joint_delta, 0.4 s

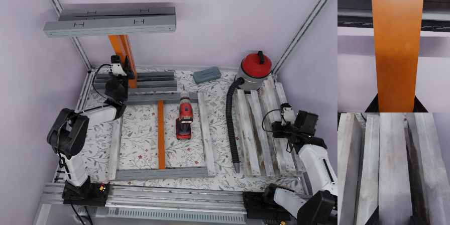R joints -14 66 42 -26 -7 -13, 311 -454 139, 65 -4 -76, 1 -100 5, 34. L joints -22 112 65 63 -25 4, 533 260 302, 96 6 26, 5 -100 5, 30. Camera -99 15 955, 49 3 -87, 5 -100 -1

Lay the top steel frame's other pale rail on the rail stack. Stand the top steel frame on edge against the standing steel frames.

R500500500499500500476 L510539504507501505479
